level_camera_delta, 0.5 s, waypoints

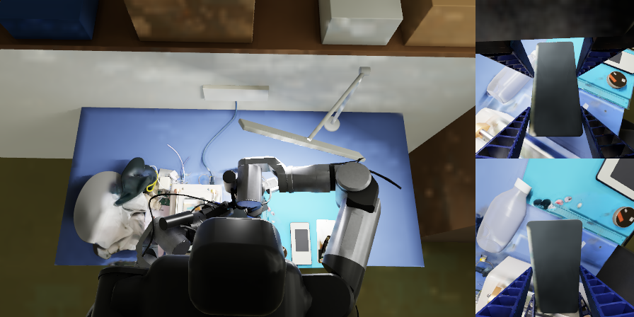R 41 1192 222, 8 100 -2, 45 -5 -89, 65. L -9 1200 197, 67 66 33, 46 -2 -89, 68. Camera 1340, 0 95 32, 100 0 0

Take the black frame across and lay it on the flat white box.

R500500500500500500459 L500500500500500499455
